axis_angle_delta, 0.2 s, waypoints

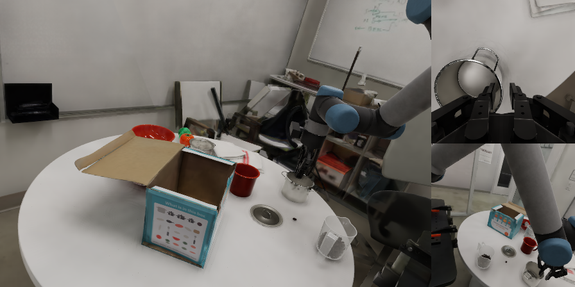R 572 -393 73, 0 0 -100, 53 -85 0, 22. Camera 237 520 506, 57 -71 -40, -70 -68 22

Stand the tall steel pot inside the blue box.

position: 0.0 0.0 0.9; rotation: -0.02 -0.02 1.00 0.3; gripper: 0.0
